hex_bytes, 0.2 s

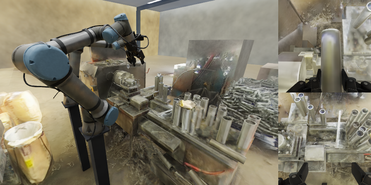R 0 144 946, 37 87 33, 65 1 -76, 88. L -68 253 1493, 25 94 23, 66 0 -75, 42. Camera 1496, 0 37 93, 100 0 0

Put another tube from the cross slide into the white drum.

8008008008008008000006E46BD6318117EC7D7F9F
